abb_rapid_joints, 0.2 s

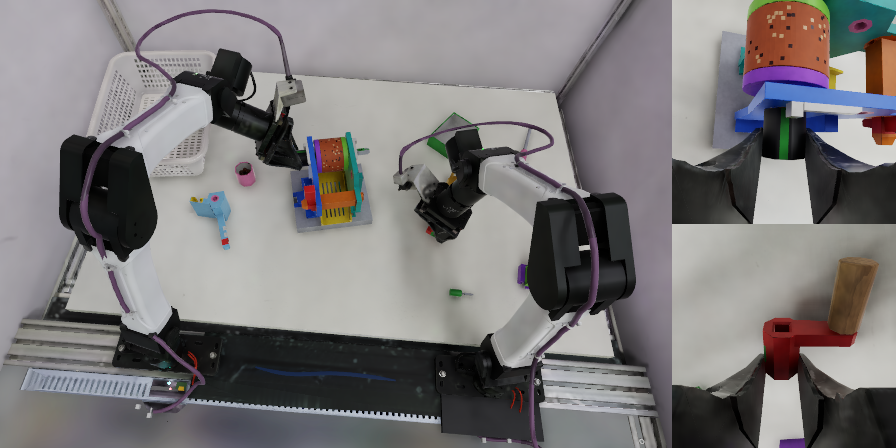R joints 13 100 63 -47 -14 -49, 292 -225 32, 5 26 -97, 89 -46 -7, 26. L joints -13 110 90 -47 54 41, 375 92 153, 6 -84 -53, -92 -25 30, 32. Camera -122 -14 829, 46 2 -89, 7 -100 1
T_ROB_R: MoveAbsJ [12.7,100.3,63.3,-46.8,-13.8,-49.1], vmax, fine, tool0;
T_ROB_R: g_MoveTo 25.7;
T_ROB_L: MoveAbsJ [-13.3,110.1,89.7,-47.2,53.6,41.3], vmax, fine, tool0;
T_ROB_L: g_MoveTo 32.2;

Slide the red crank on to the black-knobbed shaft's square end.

T_ROB_R: MoveAbsJ [12.1,102.3,62.6,-44.2,-13.2,-48.8], vmax, fine, tool0;
T_ROB_R: g_MoveTo 0.0;
T_ROB_L: MoveAbsJ [-13.3,109.4,88.3,-44.9,55.0,41.0], vmax, fine, tool0;
T_ROB_L: g_MoveTo 0.0;
